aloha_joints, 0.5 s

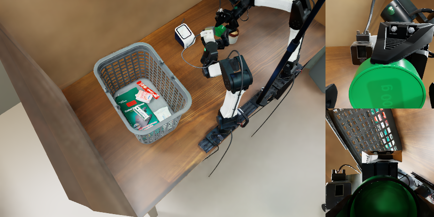R joints 9 106 88 -54 -70 45, 359 -36 247, -2 94 -33, -42 -31 -85, 68. L joints -23 97 38 65 40 -35, 354 -23 244, 44 -89 10, -79 -33 51, 91. Camera -178 797 1194, 36 -30 -89, -65 -76 -1
[-0.406, 1.688, 0.671, 1.130, 0.704, -0.615, 0.90, 0.149, 1.846, 1.544, -0.950, -1.214, 0.789, 0.67]

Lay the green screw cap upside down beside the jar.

[-0.252, 1.462, 0.514, 1.006, 0.810, -0.590, 0.90, 0.143, 1.851, 1.555, -0.962, -1.193, 0.771, 0.63]
